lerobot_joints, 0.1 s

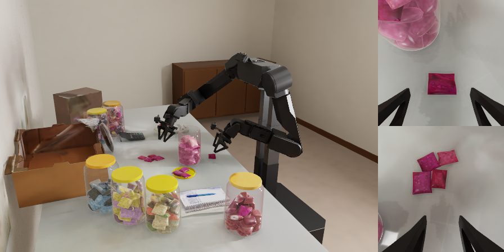R joints -47 25 64 -90 -49 -34 64, 522 -86 87, 47 19 -86, 36 -93 -1, 44. L joints -16 -8 -30 125 -5 9 -70, 267 68 59, 59 -21 -78, -35 -94 -1, 82. Camera 981 1630 809, -32 -88 -34, -94 34 0
{"right_j1.pos": -46.6, "right_j2.pos": 24.9, "right_j3.pos": 63.7, "right_j4.pos": -90.4, "right_j5.pos": -49.3, "right_j6.pos": -33.6, "right_j7.pos": 63.6, "right_grip.pos": 44, "left_j1.pos": -15.6, "left_j2.pos": -7.6, "left_j3.pos": -30.1, "left_j4.pos": 125.5, "left_j5.pos": -5.1, "left_j6.pos": 9.3, "left_j7.pos": -69.7, "left_grip.pos": 82}

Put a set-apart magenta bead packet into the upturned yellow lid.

{"right_j1.pos": -50.9, "right_j2.pos": 15.5, "right_j3.pos": 64.0, "right_j4.pos": -75.0, "right_j5.pos": -50.1, "right_j6.pos": -34.2, "right_j7.pos": 64.2, "right_grip.pos": 44, "left_j1.pos": -15.2, "left_j2.pos": -7.2, "left_j3.pos": -30.5, "left_j4.pos": 125.2, "left_j5.pos": -4.8, "left_j6.pos": 9.0, "left_j7.pos": -69.6, "left_grip.pos": 83}
